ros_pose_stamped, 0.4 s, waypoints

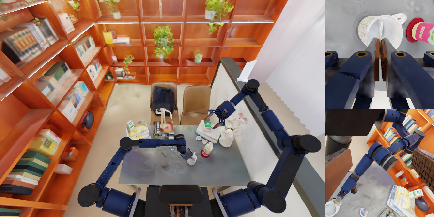R 376 -226 592, -54 76 -36, 55 64 53, 68. L 330 -161 153, 18 -33 -93, 44 -82 38, 2. Camera -75 57 1256, 66 1 -75, 0 -100 -2
right_pose: {position: {x: 0.3763, y: -0.2263, z: 0.5923}, orientation: {x: -0.142, y: -0.811, z: -0.399, w: 0.404}}
right_gripper: {position: 0.0679}
left_pose: {position: {x: 0.3303, y: -0.1612, z: 0.1535}, orientation: {x: 0.952, y: 0.239, z: 0.048, w: 0.186}}
left_gripper: {position: 0.0018}

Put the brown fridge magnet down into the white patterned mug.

right_pose: {position: {x: 0.3763, y: -0.2264, z: 0.5921}, orientation: {x: -0.143, y: -0.811, z: -0.399, w: 0.404}}
right_gripper: {position: 0.0688}
left_pose: {position: {x: 0.3355, y: -0.1728, z: 0.1204}, orientation: {x: 0.951, y: 0.238, z: 0.049, w: 0.188}}
left_gripper: {position: 0.0000}
